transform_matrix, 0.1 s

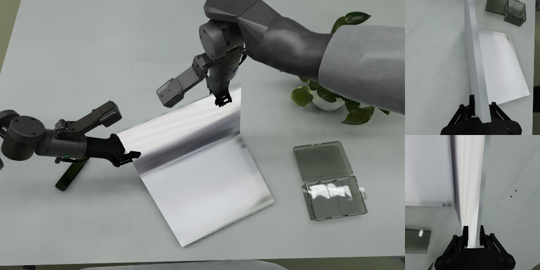R 481 -43 250, 9 1 -100, 86 50 8, 18. L 361 161 171, 11 -73 -67, -88 -39 28, 10. Camera 147 3 858, 36 -2 -93, 0 -100 2
right matrix: -0.494 0.865 0.088 0.481 0.869 0.496 0.006 -0.043 -0.038 0.080 -0.996 0.250; gripper: 0.018
left matrix: 0.462 -0.879 0.114 0.361 -0.559 -0.388 -0.733 0.161 0.689 0.275 -0.671 0.171; gripper: 0.010

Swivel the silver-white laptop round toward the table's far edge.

right matrix: -0.565 0.816 0.124 0.501 0.822 0.569 -0.002 -0.036 -0.072 0.101 -0.992 0.256; gripper: 0.000
left matrix: 0.510 -0.844 0.165 0.351 -0.509 -0.450 -0.734 0.146 0.694 0.290 -0.659 0.176; gripper: 0.000
